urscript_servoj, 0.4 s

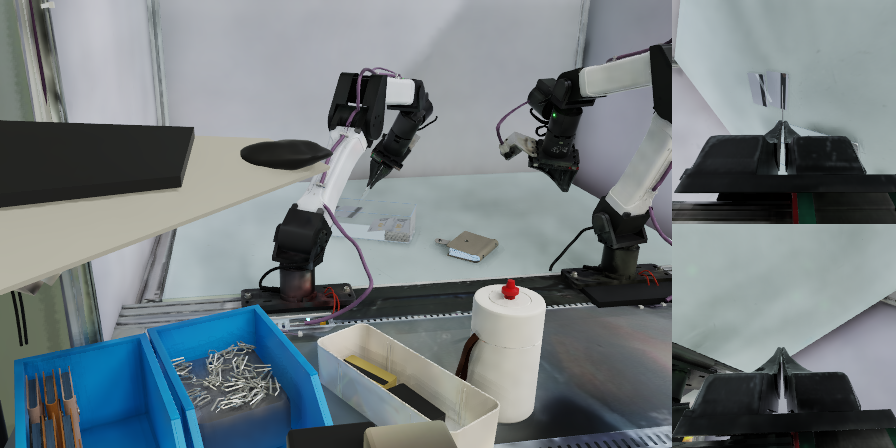R joints 14 66 49 -52 7 -58, 240 -301 124, 38 -4 -92, 87 -33 37, 0. L joints -37 141 133 -68 -30 -1, 447 79 88, 46 28 -85, -41 -78 -48, 1. Camera -1033 393 534, 93 -14 -35, -15 -99 0
servoj([0.2412, 1.1521, 0.8605, -0.9112, 0.1274, -1.0121]) # right
rq_move(255) # right
servoj([-0.6383, 2.4680, 2.3150, -1.1924, -0.5216, -0.0229]) # left
rq_move(253) # left

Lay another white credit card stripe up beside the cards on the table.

servoj([-0.6573, 2.5000, 2.2659, -1.1248, -0.6422, -0.0261]) # left
rq_move(255) # left
